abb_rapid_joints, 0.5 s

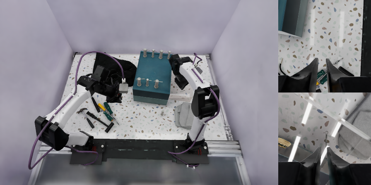R joints 15 108 94 -76 30 78, 348 -271 132, 12 -49 -86, -90 -41 10, 13. L joints -26 76 70 -58 39 53, 218 106 201, 3 -72 -69, -100 -4 0, 13. Camera -184 -15 979, 50 2 -87, 2 -100 -1
T_ROB_R: MoveAbsJ [14.6,108.0,93.8,-75.8,30.3,78.3], vmax, fine, tool0;
T_ROB_R: g_MoveTo 12.6;
T_ROB_L: MoveAbsJ [-25.7,75.6,69.7,-58.1,39.3,52.5], vmax, fine, tool0;
T_ROB_L: g_MoveTo 13.2;

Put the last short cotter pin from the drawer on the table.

T_ROB_R: MoveAbsJ [13.3,109.3,92.8,-76.4,28.7,80.7], vmax, fine, tool0;
T_ROB_L: g_MoveTo 13.0;
